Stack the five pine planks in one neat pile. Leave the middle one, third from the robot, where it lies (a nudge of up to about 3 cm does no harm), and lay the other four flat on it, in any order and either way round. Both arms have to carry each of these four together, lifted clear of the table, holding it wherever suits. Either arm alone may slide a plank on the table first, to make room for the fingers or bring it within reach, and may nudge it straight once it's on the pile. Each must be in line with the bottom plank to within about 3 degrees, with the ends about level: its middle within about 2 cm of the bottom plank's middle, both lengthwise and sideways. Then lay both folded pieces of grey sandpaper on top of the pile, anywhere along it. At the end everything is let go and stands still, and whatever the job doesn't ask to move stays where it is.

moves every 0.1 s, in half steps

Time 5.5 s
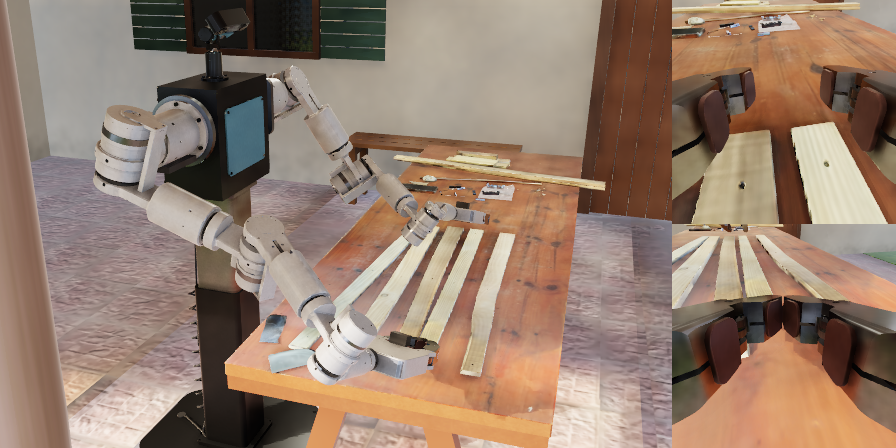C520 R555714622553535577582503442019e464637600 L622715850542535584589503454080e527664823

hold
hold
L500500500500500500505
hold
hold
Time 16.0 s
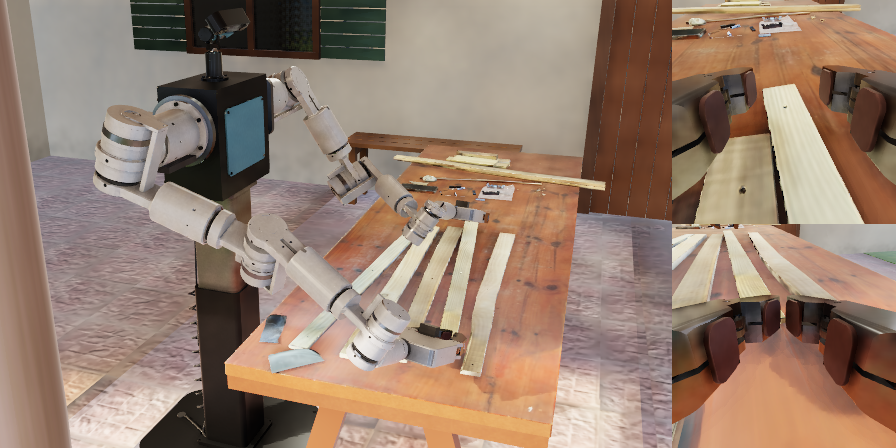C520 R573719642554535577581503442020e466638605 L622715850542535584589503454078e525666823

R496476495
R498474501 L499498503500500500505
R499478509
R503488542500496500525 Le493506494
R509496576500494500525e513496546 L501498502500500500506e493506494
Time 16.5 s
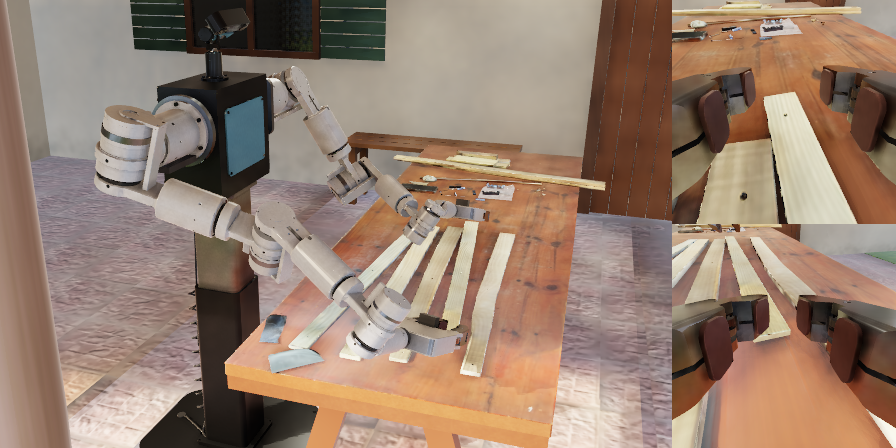C520 R573714647553535578582503443043e469634612 L622713851542534584589503455080e525666822

R508500585500494500528
R507502589500494500525
R506502556502496499510 L501498502500500500505
R503502526502498499506
R500502506
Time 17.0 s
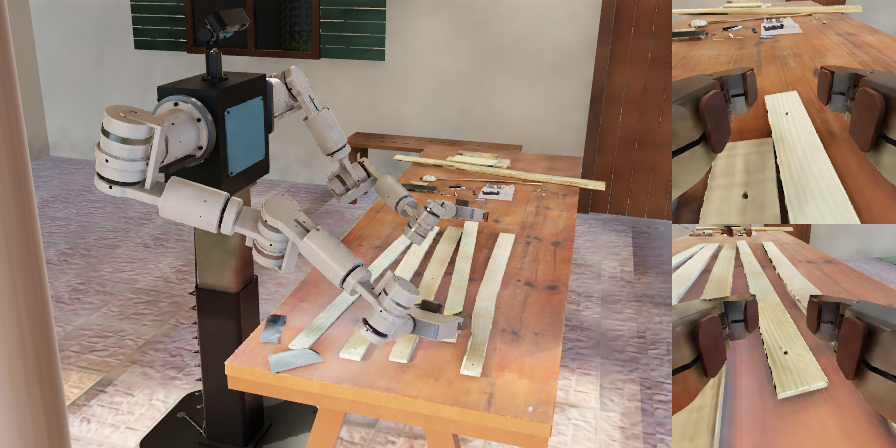C520 R575713662550534580584503446067e471633621 L622714852542535584589503455079e525667822

R499502503500498500507 L498500501500500500505
hold
hold
R500500500500502500506 L500500500500500500505
hold
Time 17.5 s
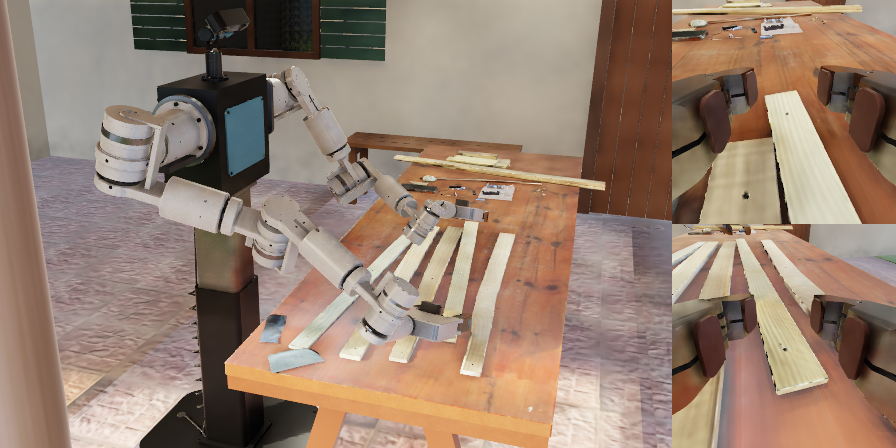C520 R575714662550534580584503446067e471634621 L622714852542535584589503455078e525667822

hold
R500500500500500500505 L500498500500500500505
R500500500500500500505
hold
hold
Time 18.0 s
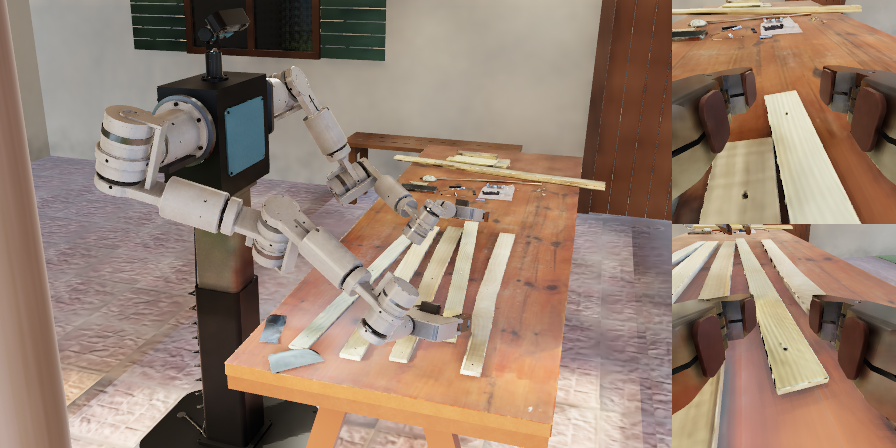C520 R575714662550534580584503446069e471634621 L622714851542535584589503454078e525667822

R500500500500500500505
hold
hold
R500500500500500500506
L501500502500500500505
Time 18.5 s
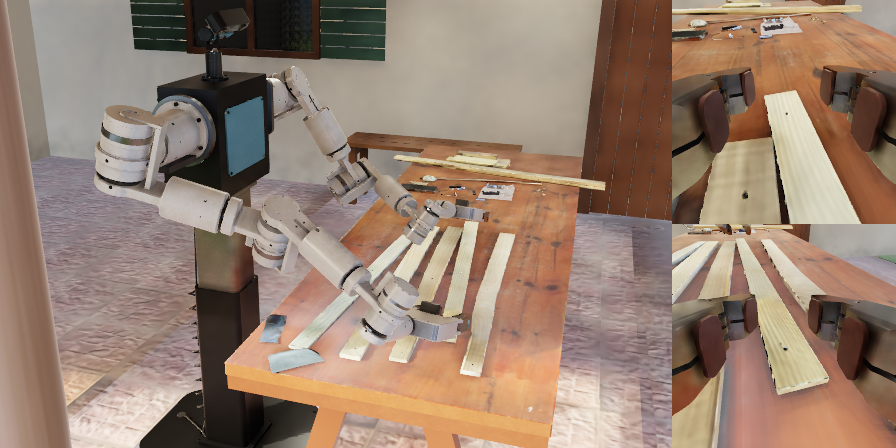C520 R575714662550534580584503446066e471634621 L622714851542535584589503454080e525667822

hold
R500500500500500500506
L500502500500500500505
hold
R500500500500500500507
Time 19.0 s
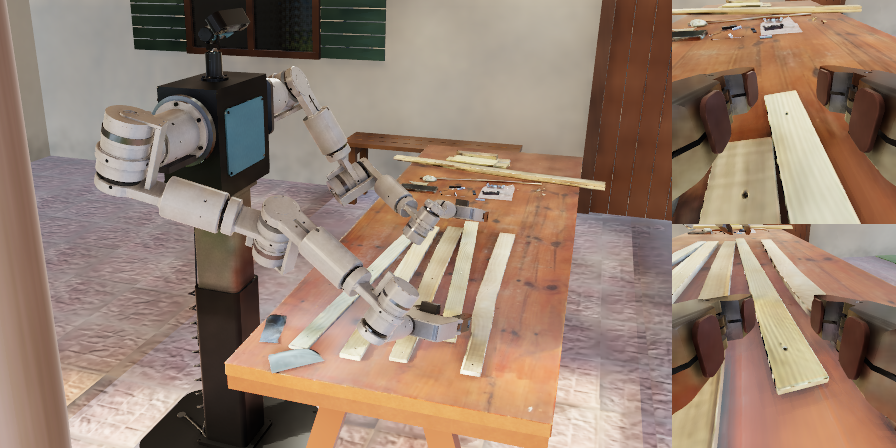C520 R575714662550534580584503446070e471634621 L622714851542535584589503454078e525667822

L500500500500500500506
hold
R500500500500500500507
L500500500500500500506
hold
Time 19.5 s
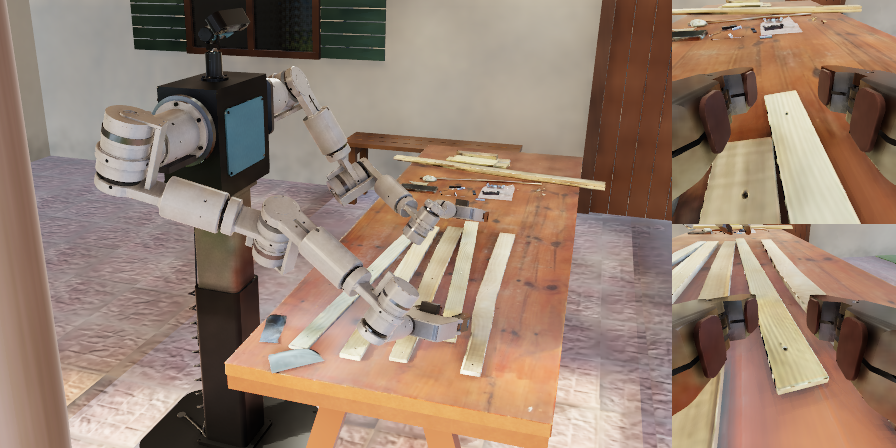C520 R575714662550534580584503446067e471634621 L622714851542535584589503454077e525667822

R500500500500500500507
L500500500500500500505
hold
R500500500500500500505
L500500500500500500505
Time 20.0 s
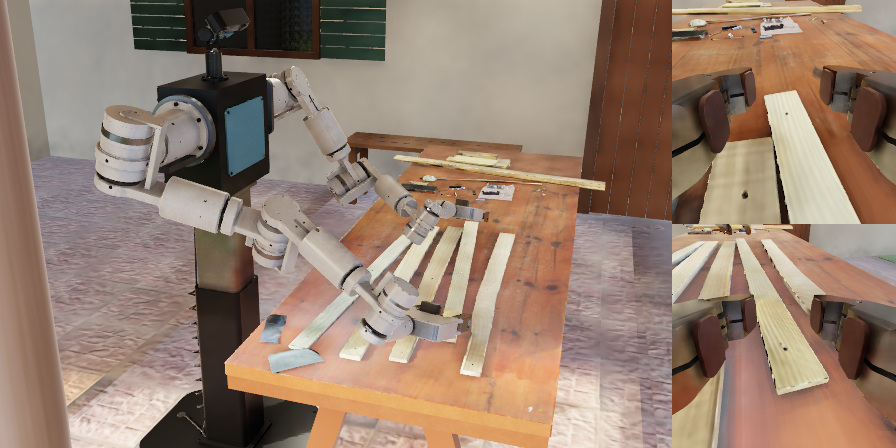C520 R575714662550534580584503446068e471634621 L622714851542535584589503454079e525667822

hold
hold
R500500500500500500507
hold
hold
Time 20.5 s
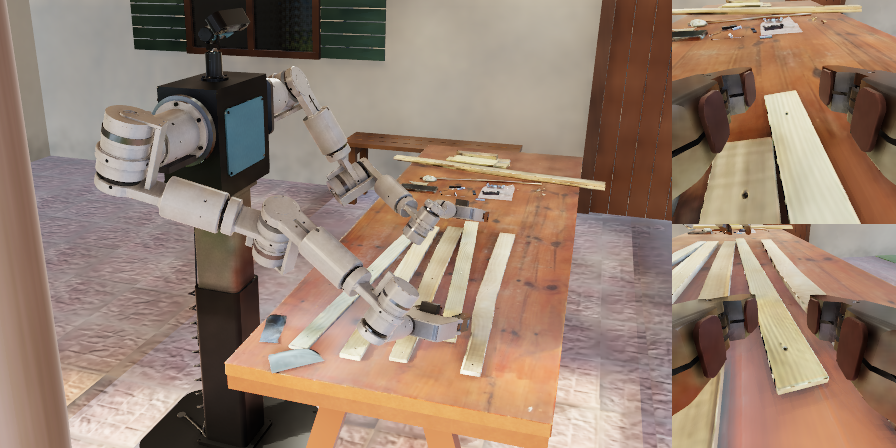C520 R575714662550534580584503446068e471634621 L622714851542535584589503454081e525667822

R500500500500500500507
hold
hold
R500500500500500500507
hold
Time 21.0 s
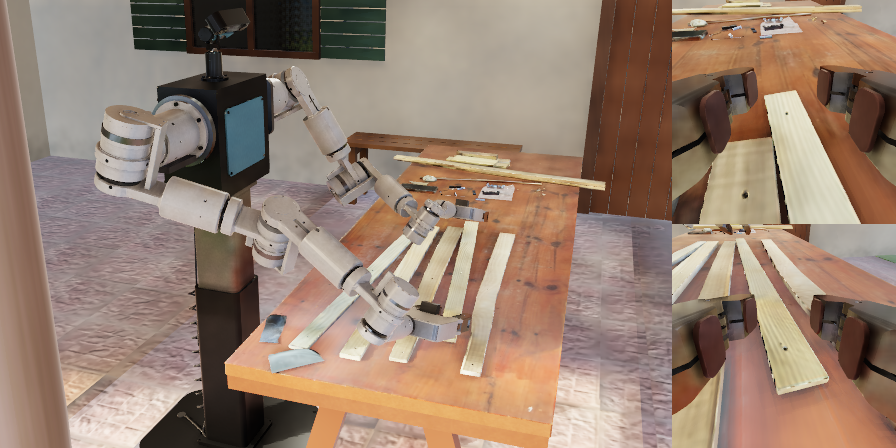C520 R575714662550534580584503446067e471634621 L622714851542535584589503454079e525667822

L500500500501500502505
R500500500500500500506
hold
L500500500500500500506
R500500500500500500505
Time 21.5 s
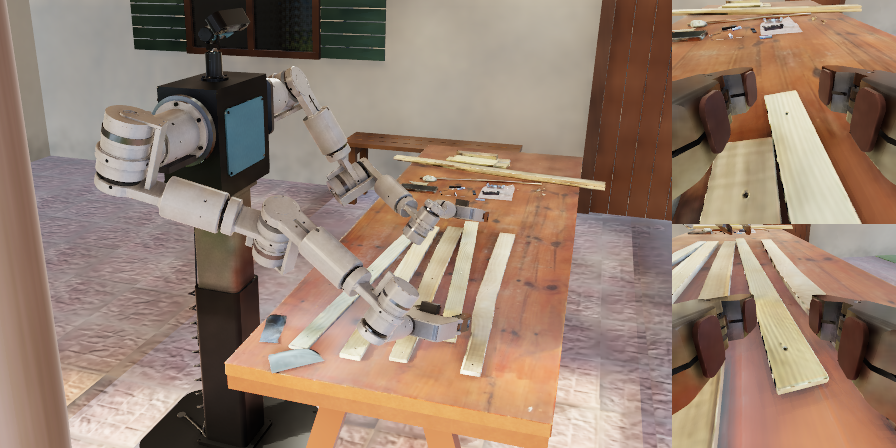C520 R575714662550534580584503446069e471634621 L622714851542535584589503454077e525667822

R499500498500500500505
L500500500500500500505
hold
R500500500500500500506
L500500500500500500506
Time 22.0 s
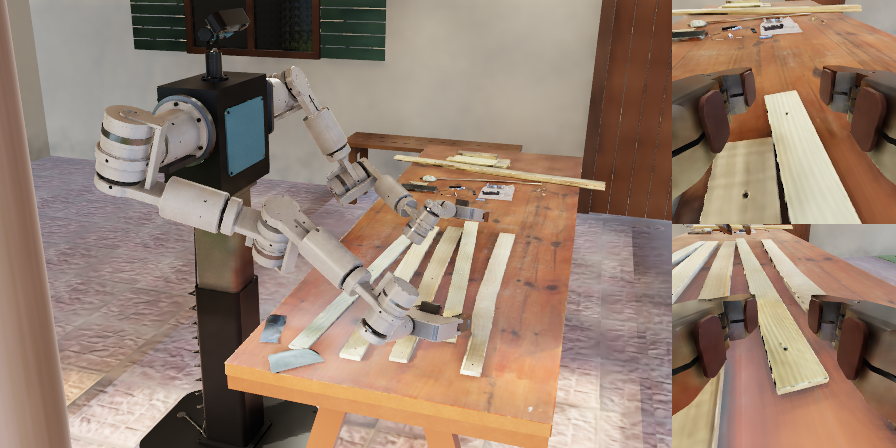C520 R575714662550534580584503446065e471634621 L622714851542535584589503454079e525667822

hold
R500500500500500500507
hold
hold
R501500502500500500508
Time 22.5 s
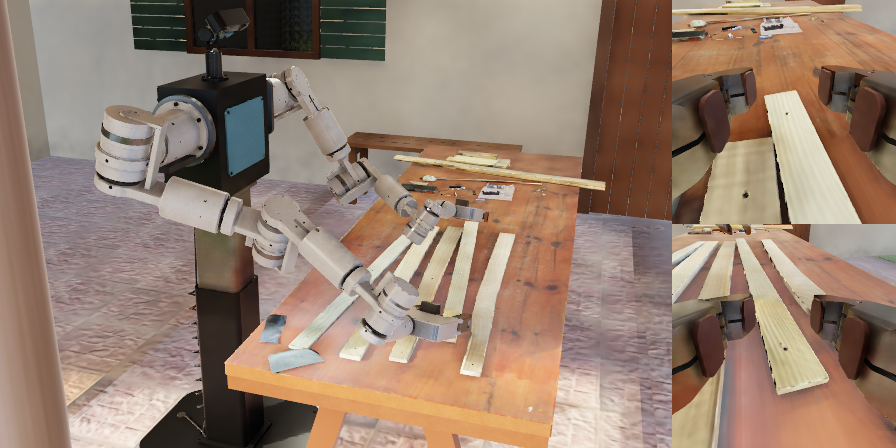C520 R575714662550534580584503446070e471634621 L622714851542535584589503454080e525667822

hold
hold
R500500500500500500506
hold
hold
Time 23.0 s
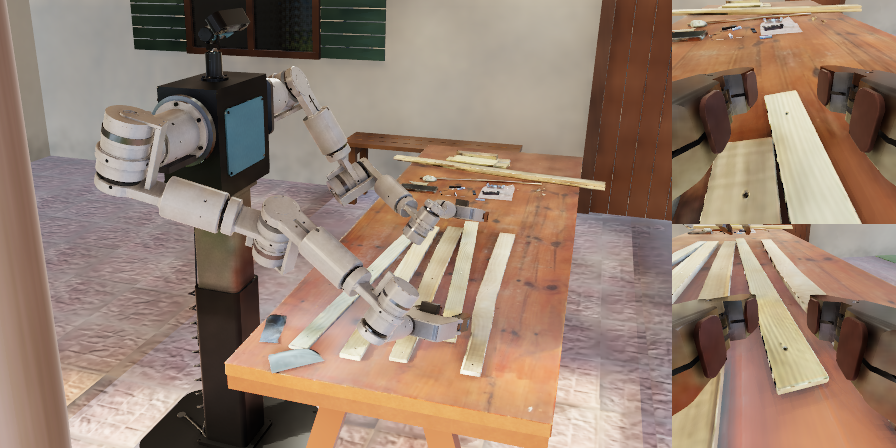C520 R575714662550534580584503446066e471634621 L622714851542535584589503454079e525667822

R500500500500500500505
R500500500500500500505
hold
L500500500500500500505
R500500500500500500506
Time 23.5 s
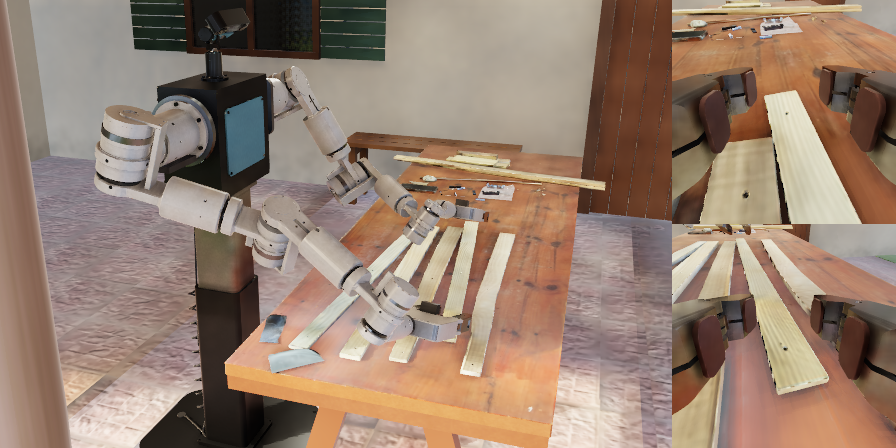C520 R575714662550534580584503446068e471634621 L622714851542535584589503454077e525667822

hold
L500500500500500500505
R500500500500500500505
hold
L500500500500500500506
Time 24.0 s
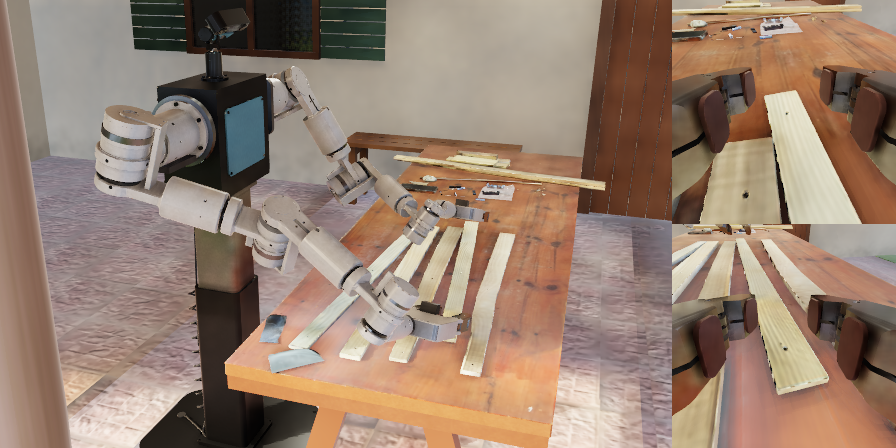C520 R575714662550534580584503446068e471634621 L622714851542535584589503454080e525667822

R500500500500500500506
hold
L500500500500500500505
R500500500500500500507
hold
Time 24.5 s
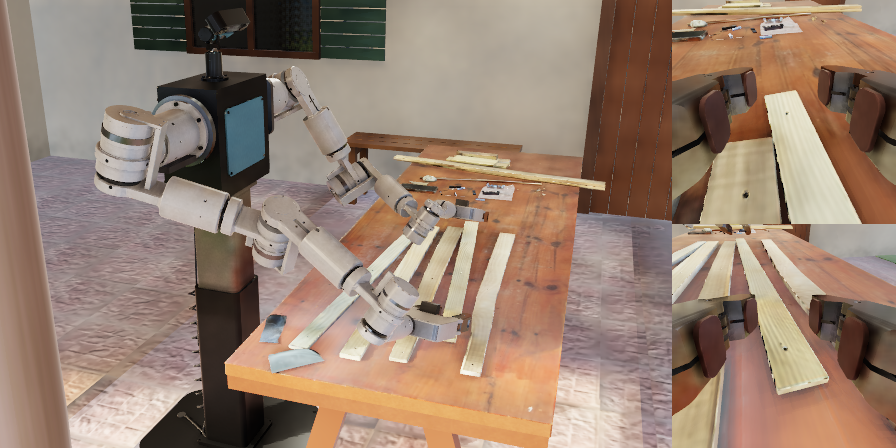C520 R575714662550534580584503446065e471634621 L622714851542535584589503454079e525667822

L500500500500500500505
R500500500500500500508
hold
L500500500500500500505
R500500500500500500507
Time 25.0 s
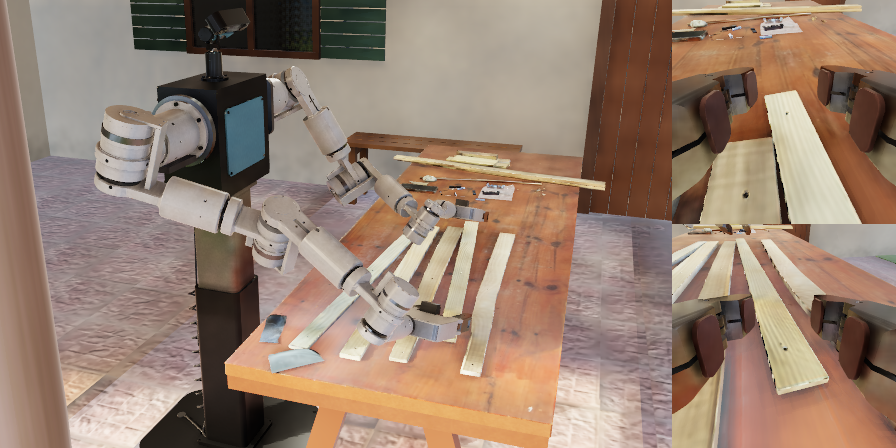C520 R575714662550534580584503446071e471634621 L622714851542535584589503454078e525667822

hold
R500502500
R503504501498498501506
R503504501
R501502502
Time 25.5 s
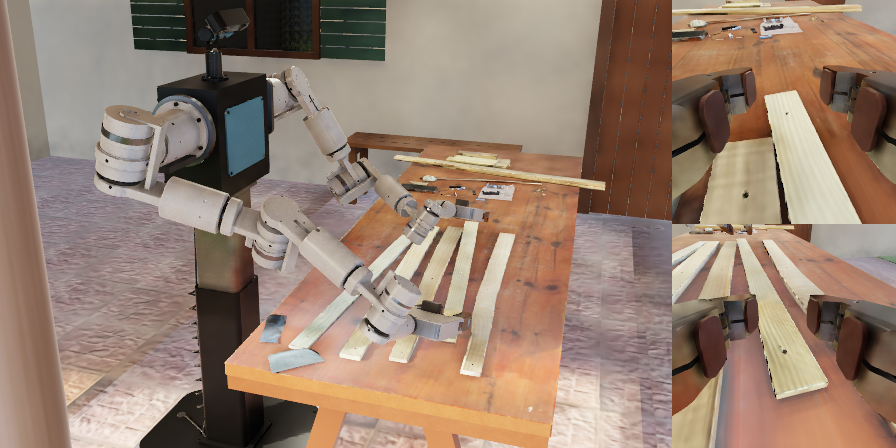C520 R575714663549534580585503447067e471634620 L622714851542535584589503454078e525667822

R502504499500500500505
R500504500 L500502500
R500504500 L498504501
R500504500500500500505 L498504501
R500502500500500500506 L499504503
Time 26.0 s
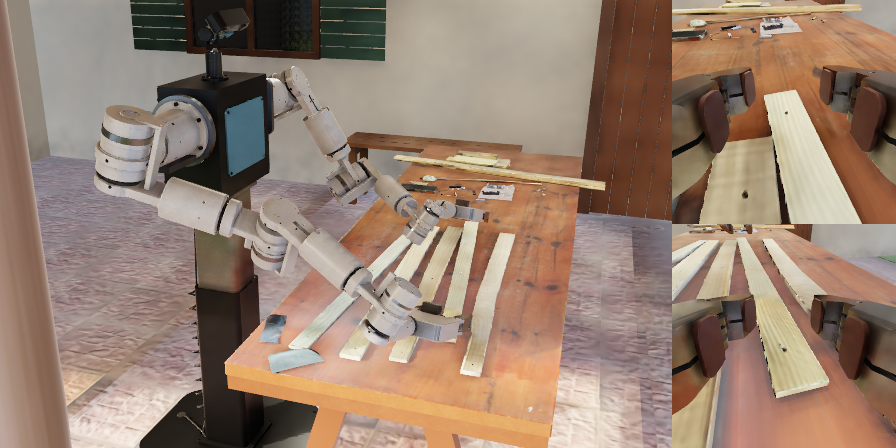C520 R575715663549534580585503447068e471634620 L622714851542535584589503454081e524667822

R500502500 L499506503
R500504500 L498506501
R499504498500500500505 L498504501500498500505
L499504503
L500504500
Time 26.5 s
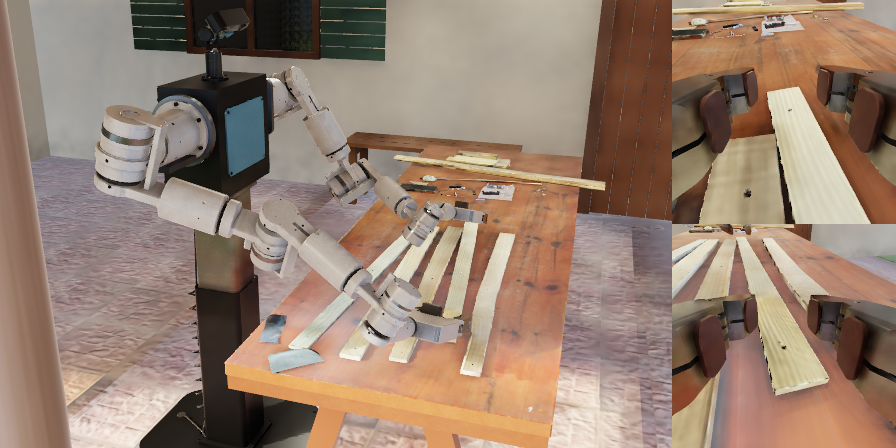C520 R575716662549534580585503447068e470635619 L621716852541535584589504455078e524667822

R501504502500500500506 L500504500500500500505
R501506502 L500504500
R500506500 L500506500
R499506498500500500508 L500506500500500500506
hold
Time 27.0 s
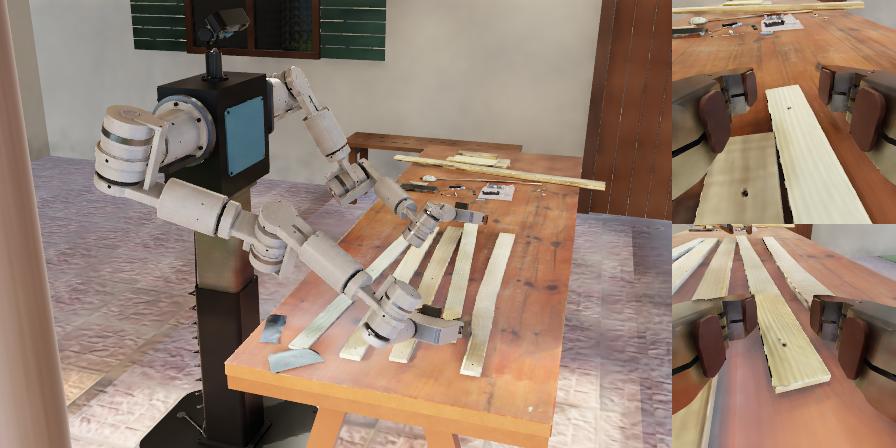C520 R575717663549534580585503447067e470636618 L622716852541535584589504455077e524667822

R500502500 L500504500
R500504500500500500507 L500504500500500500506
R500506500 L500504500
R500506500 L500506500
R500504500500500500505 L500504500500500500505
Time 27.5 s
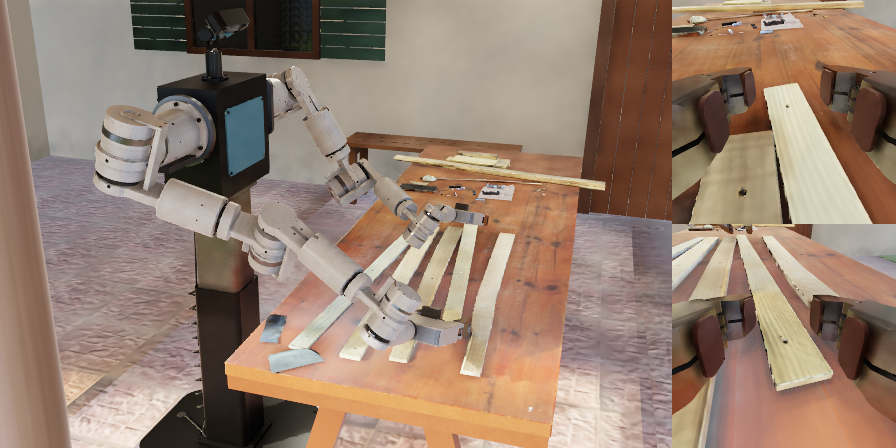C520 R575718663549534580585502447070e469636618 L622717852541535584589504455079e524667821

L500502500
R500502500 L500504500
R500504500 L498504501500500500505
R500504500500500500506 L498502501
R500504500 L500504500
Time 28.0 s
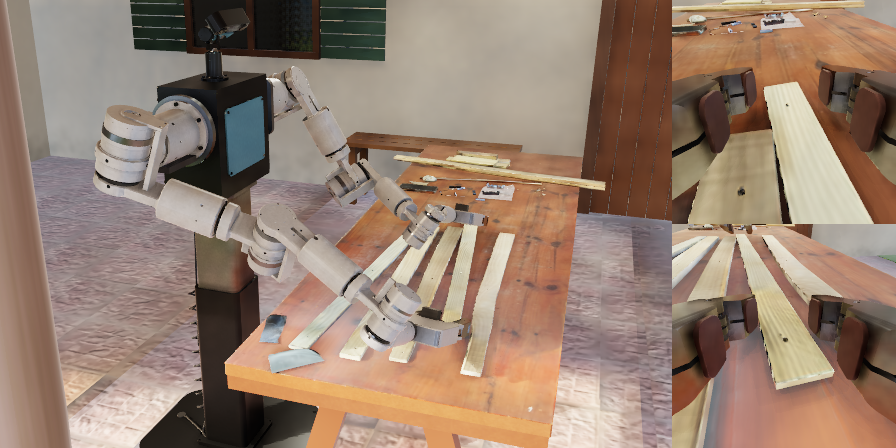C520 R575718663549534580585502447065e469637617 L622718852541535584589504455080e524667821

R500504500
R500504500500500500507 L500502500
R499504498 L500504500
hold
R500504500500500500507 L500502500
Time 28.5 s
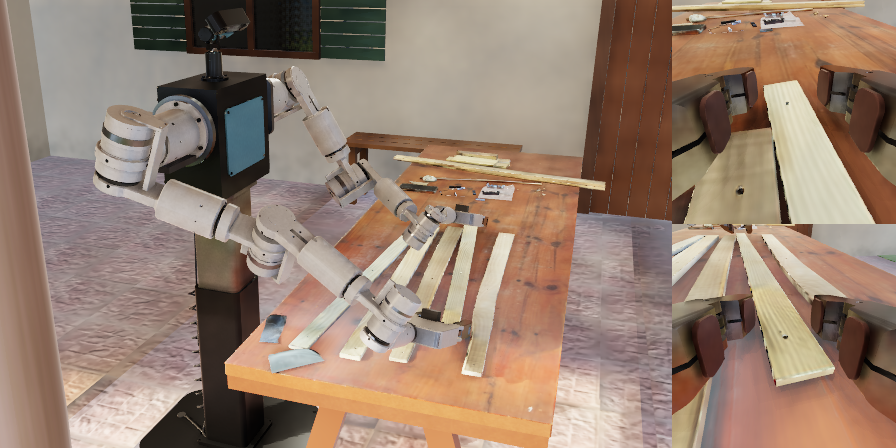C520 R575719662549534580585502447071e469637616 L622718852541535584589504455079e524668821

L500504500
R500504500 L500504500
R500504500500500500505 L500504500
R498504501 L500502500500500500505
R498504501 L498502501
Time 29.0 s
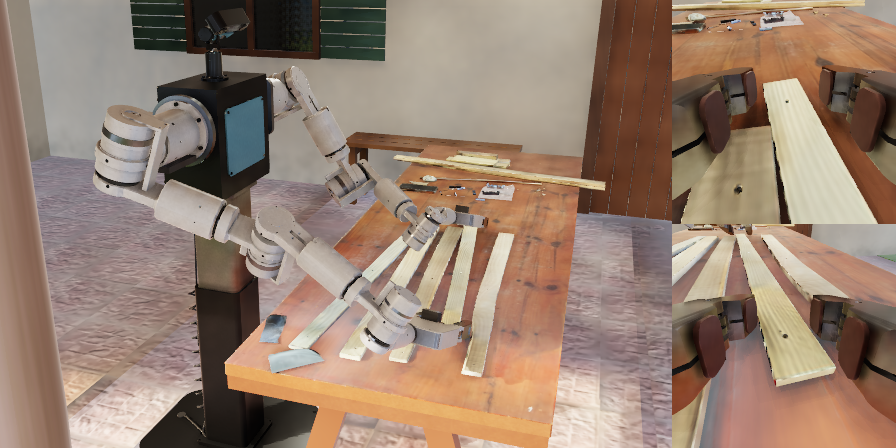C520 R575720663549534580585503447068e468638616 L622719852541535584589504455077e524668821

R500504500 L500504500
R500500500 L500500500500500500506
L500500500
hold
L500500500500500500505
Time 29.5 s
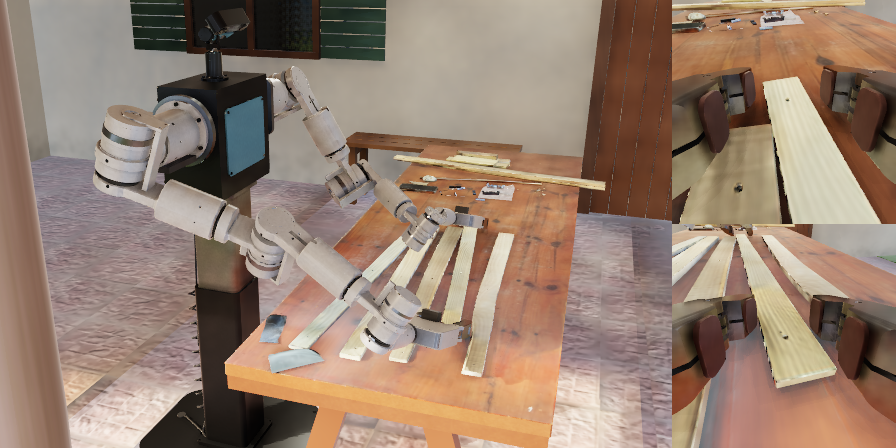C520 R575720663549534580585503447068e468638615 L622720852541535584589504455080e524668821

L500502500
hold
L500502500500500500505
L500504500
L500504500
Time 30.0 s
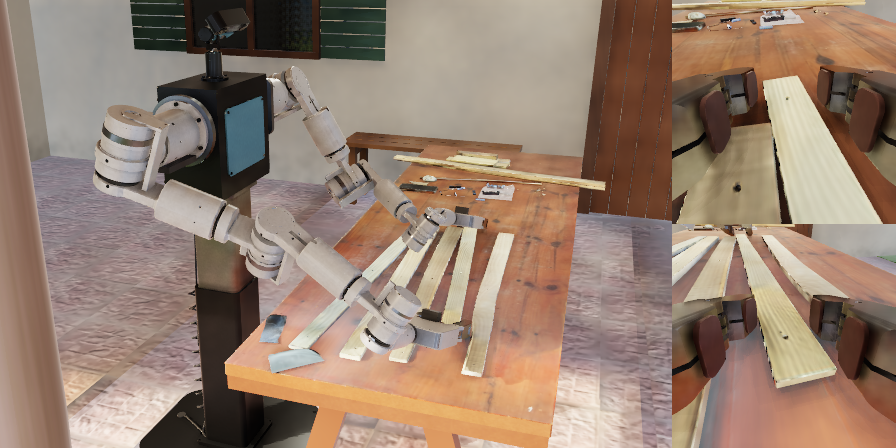C520 R575720663549534580585503447068e468638615 L622720852541535584589504455078e524668820

L500504500500500500506
L500504500
hold
L500504500
L500506500
L500500500
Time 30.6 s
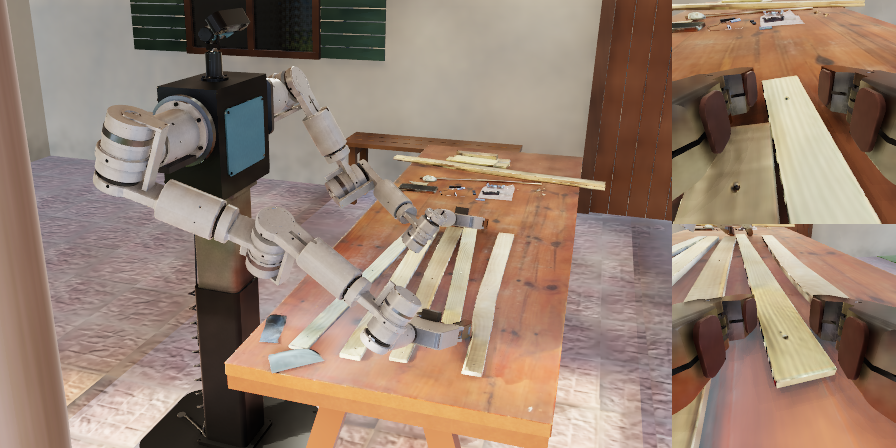C520 R575720663549534580585503447068e468638615 L622720852542534584589503455078e523668820

L500500500
L500502500
L500498500
L498498501
hold
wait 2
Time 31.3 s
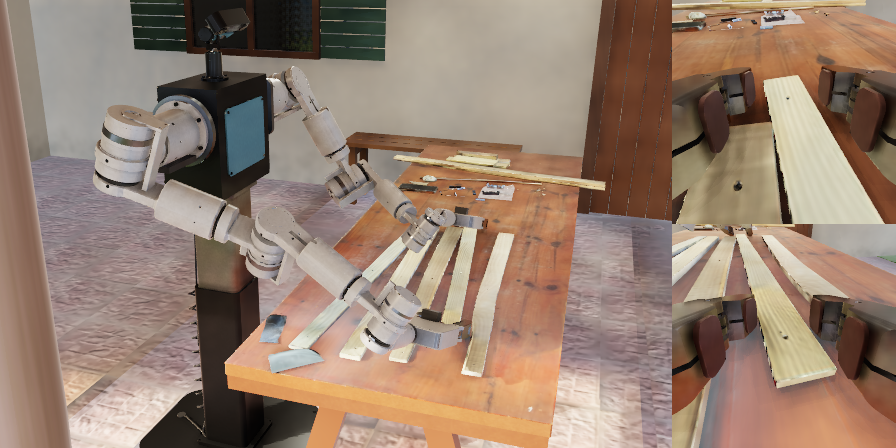C520 R575720663549534580585503447068e468638615 L622720852541534584589503455079e523668820

hold
hold
hold
R501500502500500500488 L500500500500500500477
R501500502500500500488 L500500500500500500477
R500500500501500502513
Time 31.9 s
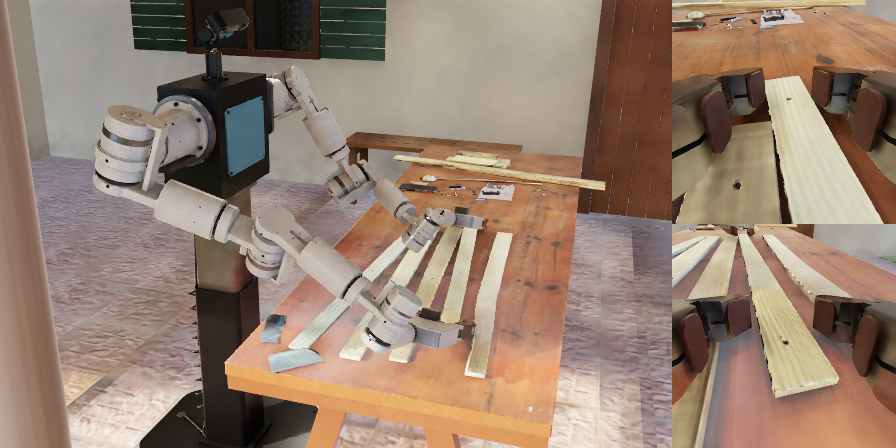C520 R575720664549534581585503448053e468638616 L622720852541534584589503455053e523668820

hold
R500500500500500500460 L500500500500500500460
R500502500500500500460 L500500500500500500460
R501500502500500500478 L502500499500500500469
R500500500500500500487 L502498499500500500486
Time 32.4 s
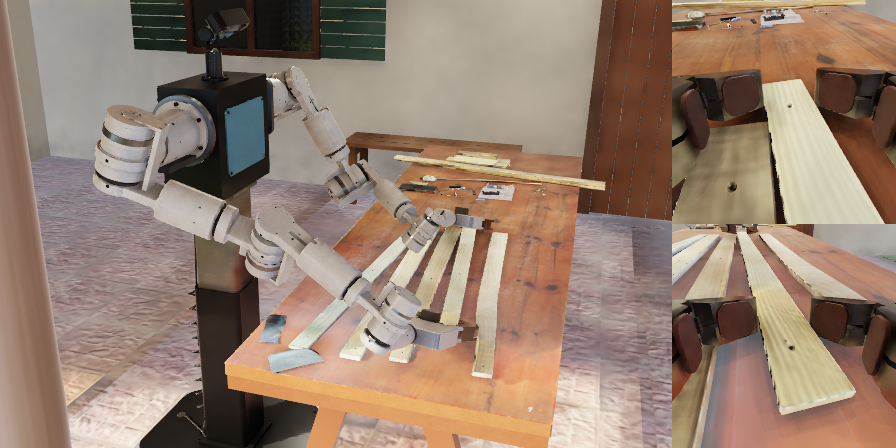C520 R575720663548534580585503448021e468638615 L622721852541535584589503455020e523668820

R501498502500500500487 L500498500500500500487
R500498500500500500487 L500498500500500500487
R502496499 L502494499
R502492499 L500492500
R500482500 L500482500
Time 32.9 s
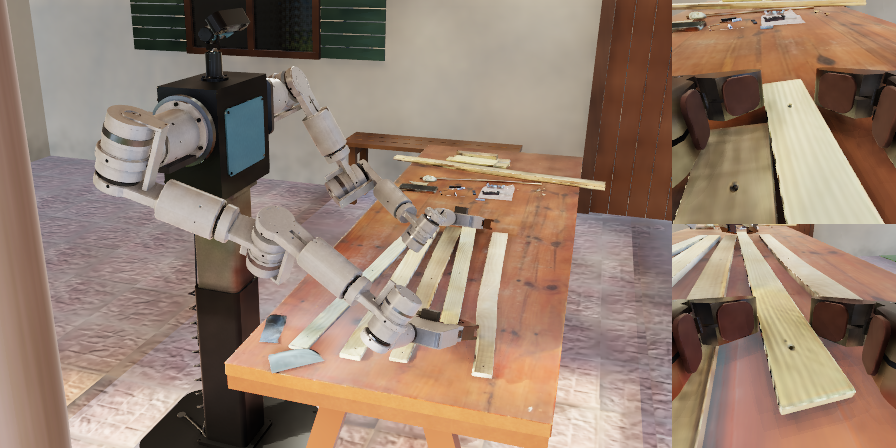C520 R574719663548534581585503448021e469637616 L621720852541535584589504455020e523668821

R500474500 L500474500
R503476501 L500478500
R503480501 L500482500
R500490500 L502490499
hold
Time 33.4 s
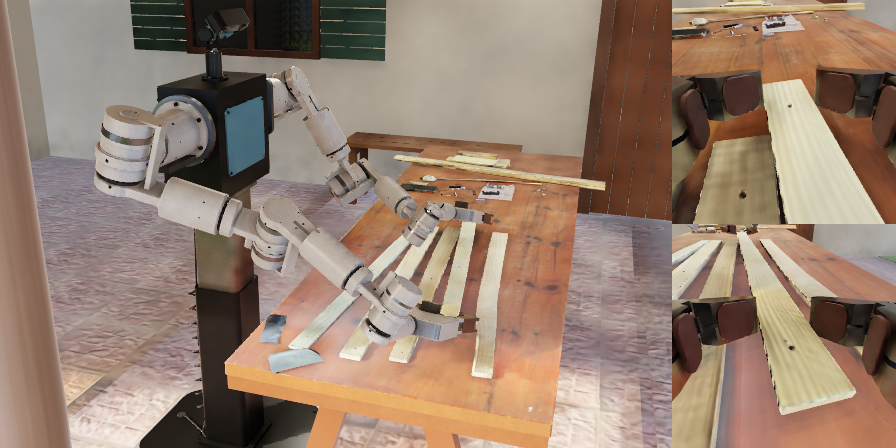C520 R575715663548534581585503448021e471634620 L621715852541535584589504455020e524667822

hold
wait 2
R480498492 L486500492
R460498485500502500490 L474500482500502500490
R426500472500506500490 L453500460499506498490
R394502460500506500490 L431502447500506500490
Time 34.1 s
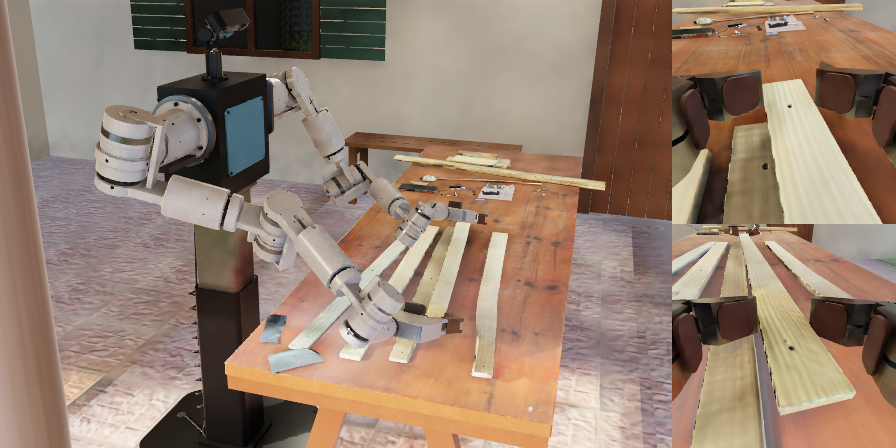C520 R562714659550533580584502446021e472633627 L614714847543535584588503453020e521670822

R405510463501506502490 L436514449498506501490
R420516468 L448518457
R453516481501504502490 L468518476
R482516492 L488516490500502500490e479516491
R495508498 L497508497e483512495
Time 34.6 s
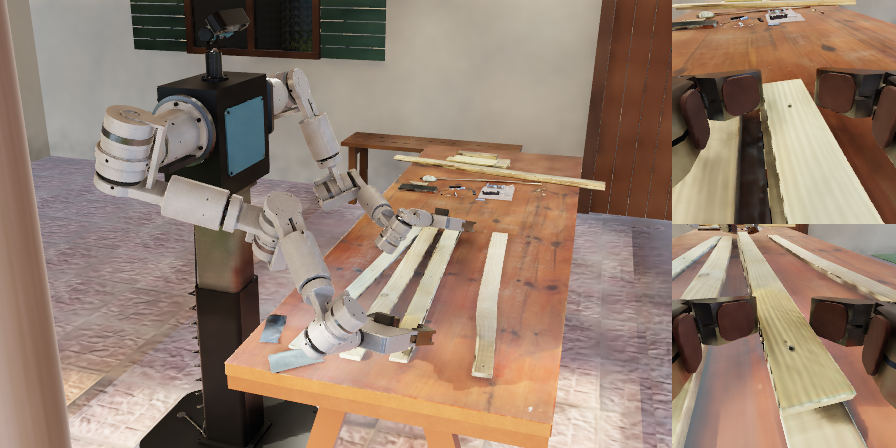C520 R548717653552534578583502444021e471634630 L605718839546535582587503450020e515675820

L497506499
hold
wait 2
R500496500500500500540 L500494500500500500540
R500492500500500500540 L500490500500500500540
R500486500500500500540 L498486501500500500540
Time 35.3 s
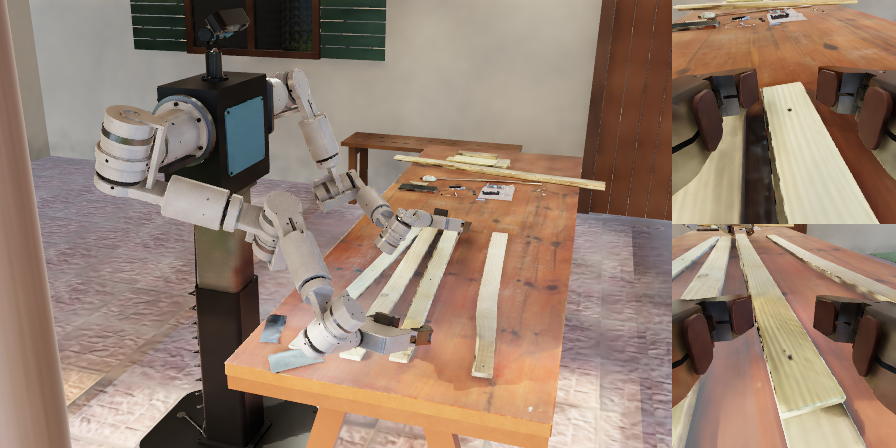C520 R548716652553534578582503443061e472634629 L604717839545535582587504450061e514676820

R500482500500500500529 L500484500500500500528
R493486494499498498518 L498488507500498500520
R485490488499496498500 L497492514499494498506
R457492465500488500491 L491494533499488498500
R432494444500480500486 L485494550500484500500e501498502
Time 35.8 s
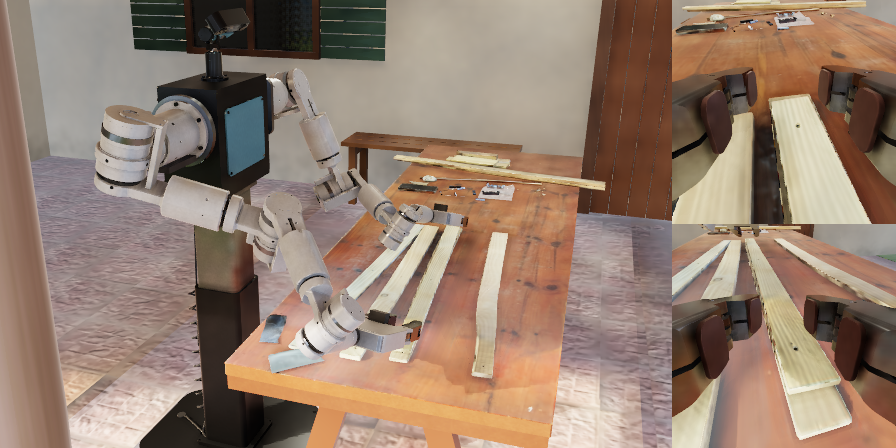C520 R544713649549534580584503446057e472633626 L603715842542535584589504454080e515675820

R420498427499478498489e474528407 L482498560500480500505
R410500424499476498485e465530400 L479500565500478500500
R406504420498476501485 L480498567499478498500
R408504423498476501483 L481500565499478498506
R416504429499480498495 L481502563500480500500
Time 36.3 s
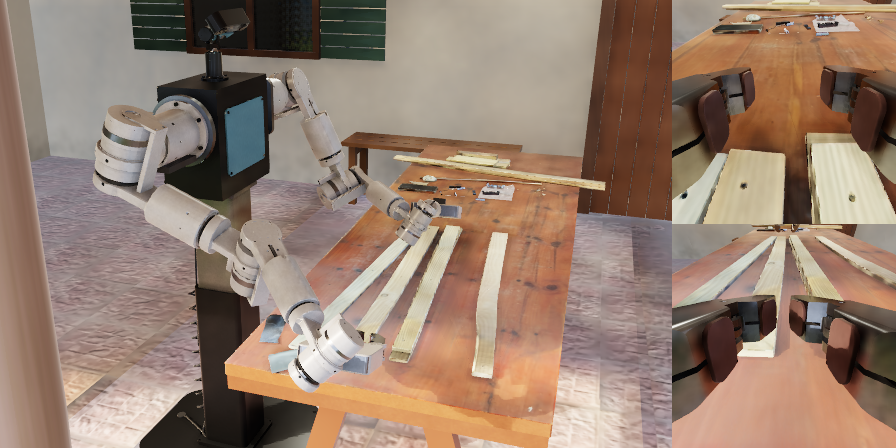C520 R518713628529534590595503468021e461639597 L597714861523535591597504474084e517673822

R425506436499484498500 L482504560500484500500
R449508459500490500500 L488506543499490498505
R472508476 L493506526
R487504488 L496504512
R497502497 L498502505
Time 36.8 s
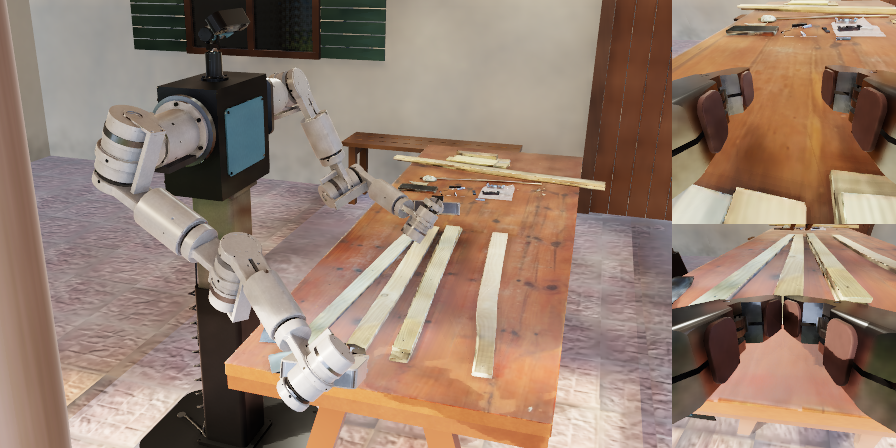C520 R508714620523534591597503474017e453641584 L595715869517535592598503480084e517673825

R500500500
L500500500500498500505
hold
hold
L500500500500500500505
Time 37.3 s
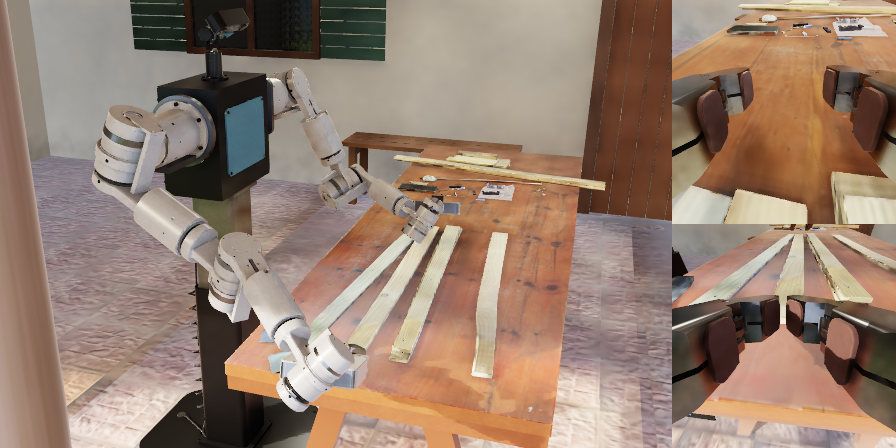C520 R508714620523534591597503475019e453641584 L595715870517535592598503481085e518673825

hold
hold
hold
hold
L500500500500500500505
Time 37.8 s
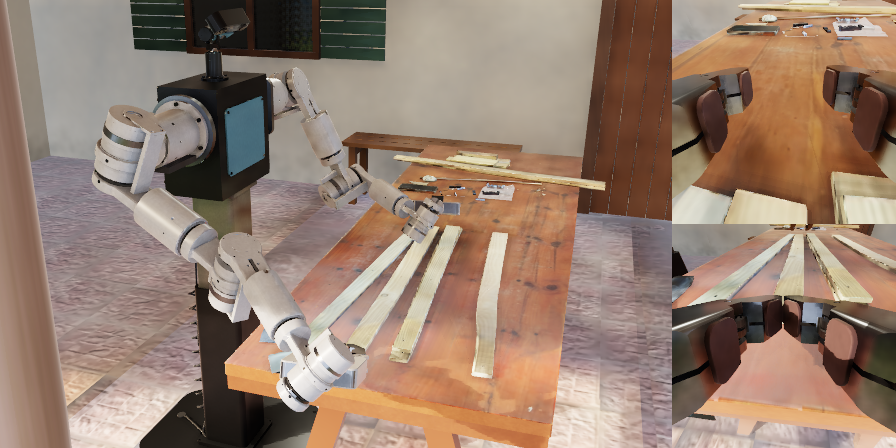C520 R508714620523534591597503475018e453641584 L595715870517535592598503481086e518673825

hold
hold
L500500500500500500505
hold
hold
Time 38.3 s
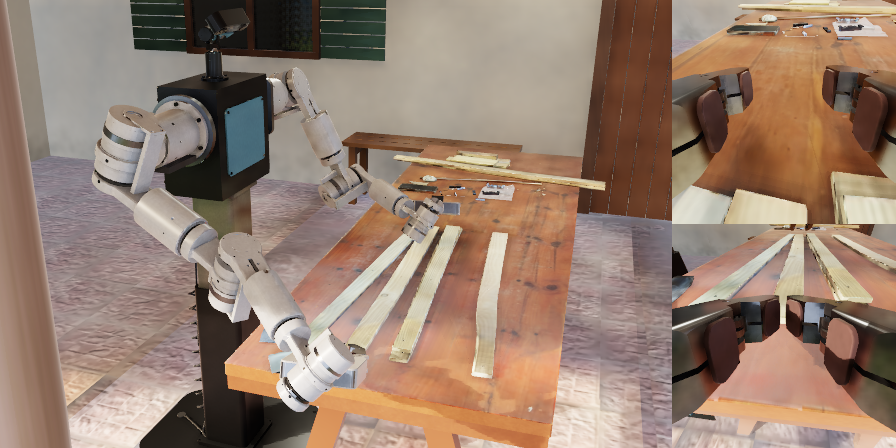C520 R508714620523534591597503475020e453641584 L595715870517535592598503481086e518673825

hold
hold
hold
hold
hold
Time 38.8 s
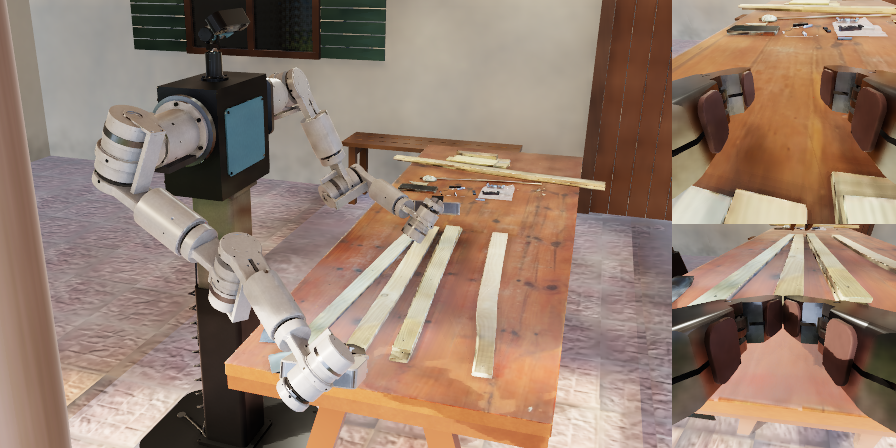C520 R508714620523534591597503475017e453641584 L595715870517535592598503481085e518673825

L500500500500500500505
hold
hold
hold
hold
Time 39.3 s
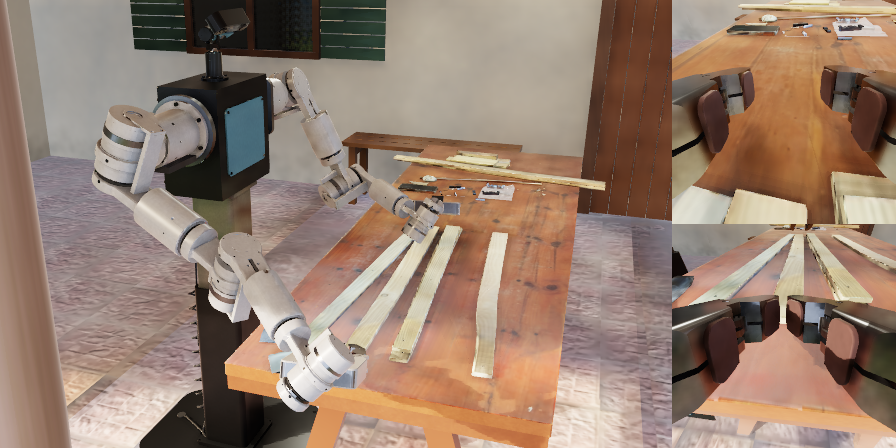C520 R508714620523534591597503475020e453641584 L595715870517535592598503481085e518673825

hold
hold
hold
L500500500502500499505
hold
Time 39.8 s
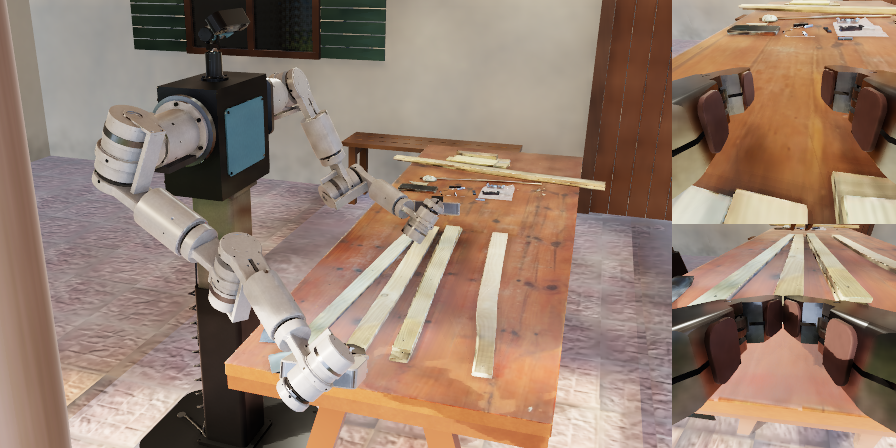C520 R508714620523534591597503475017e453641584 L594715870517534592598503481085e518673825

hold
hold
hold
hold
hold
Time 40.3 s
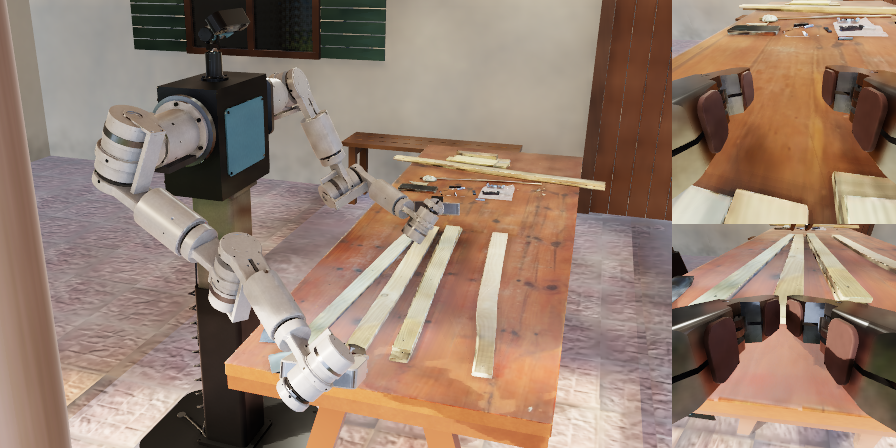C520 R508714620523534591597503475020e453641584 L594716870516534592598503481084e517673825

hold
hold
hold
hold
hold
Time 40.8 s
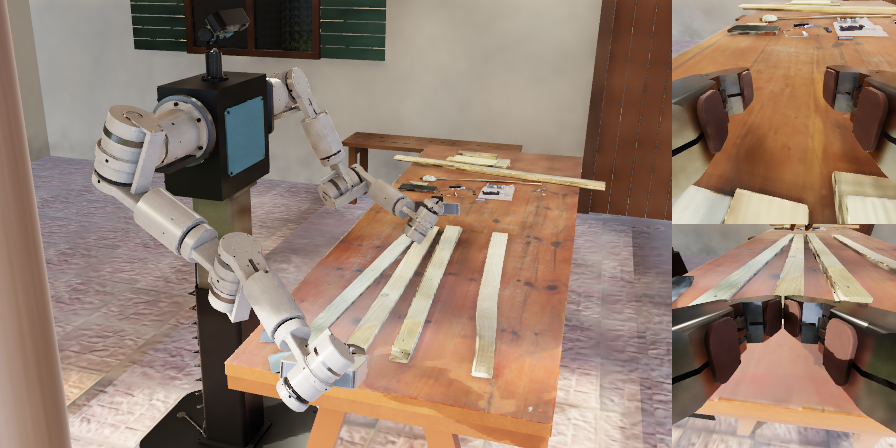C520 R508714620523534591597503475017e453641584 L594716870516534592598503481085e517673825

hold
hold
hold
hold
hold
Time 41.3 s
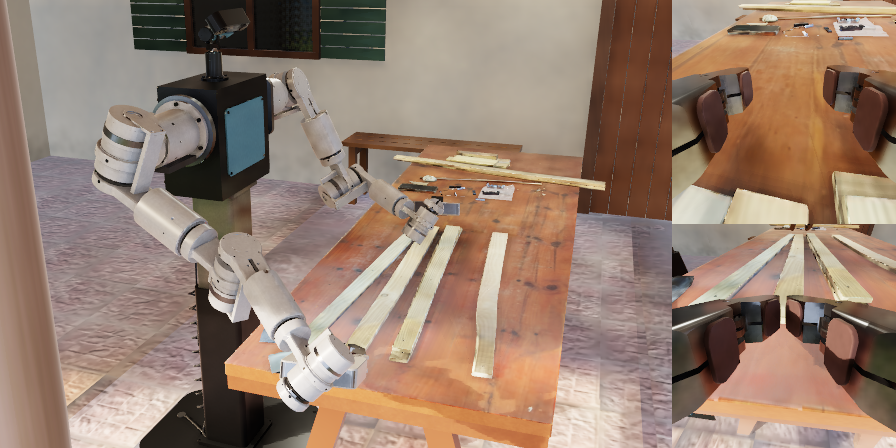C520 R508714620523534591597503475020e453641584 L594716870516534592598503481086e517673825

hold
hold
hold
hold
hold
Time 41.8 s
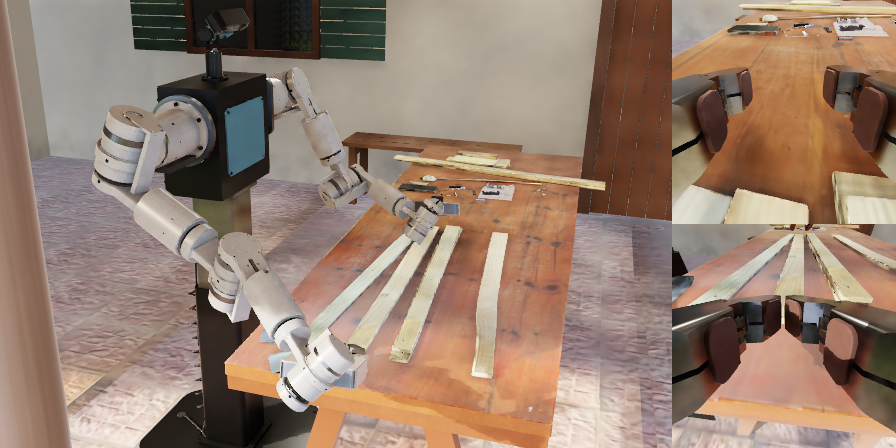C520 R508714620523534591597503475018e453641584 L594716870516534592598503481087e517673825

hold
hold
hold
hold
hold
